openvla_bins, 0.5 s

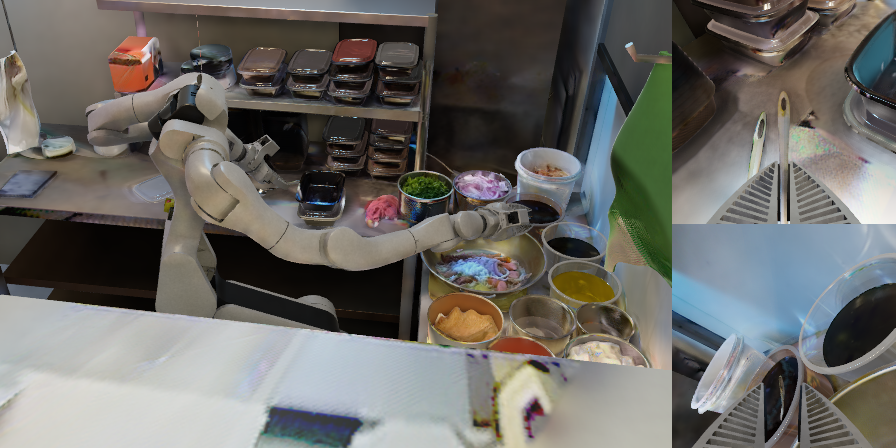R 534 -16 1934, 71 -7 70, 16 98 -7, 32. L -169 -130 2296, 52 35 78, 52 59 -61, 7. Camera 1219, 0 -83 -56

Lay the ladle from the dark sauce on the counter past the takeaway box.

130 128 130 128 127 127 0 128 130 129 129 129 129 47
